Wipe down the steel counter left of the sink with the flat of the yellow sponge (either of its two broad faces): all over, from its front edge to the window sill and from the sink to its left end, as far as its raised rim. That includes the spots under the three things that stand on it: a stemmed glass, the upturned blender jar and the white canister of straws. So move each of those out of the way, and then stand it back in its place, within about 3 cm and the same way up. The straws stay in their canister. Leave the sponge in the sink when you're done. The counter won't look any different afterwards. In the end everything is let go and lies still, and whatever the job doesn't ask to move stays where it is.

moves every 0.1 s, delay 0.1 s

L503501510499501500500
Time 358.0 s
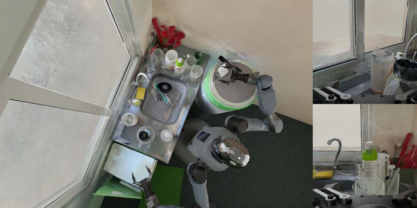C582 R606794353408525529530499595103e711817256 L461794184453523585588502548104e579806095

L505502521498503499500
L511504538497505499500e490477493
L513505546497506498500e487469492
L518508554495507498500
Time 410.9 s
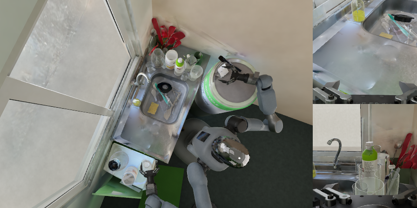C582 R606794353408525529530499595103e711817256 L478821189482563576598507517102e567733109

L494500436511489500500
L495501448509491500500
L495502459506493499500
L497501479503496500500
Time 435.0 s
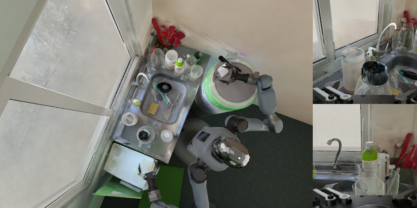C582 R606794353408525529530499595103e711817256 L476787200470535589595502532103e575788092

hold
hold
hold
hold
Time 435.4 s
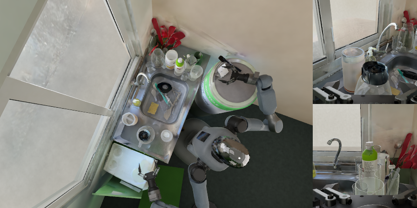C582 R606794353408525529530499595103e711817256 L476787199470535588595502532103e575788092

hold
hold
hold
hold
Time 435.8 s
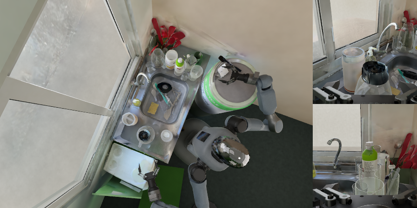C582 R606794353408525529530499595103e711817256 L476787199469535588595502532103e575788092

hold
hold
hold
hold
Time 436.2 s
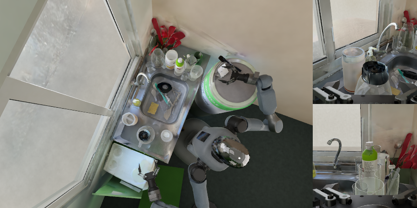C582 R606794353408525529530499595103e711817256 L476787199469535588595502532103e575788092

done
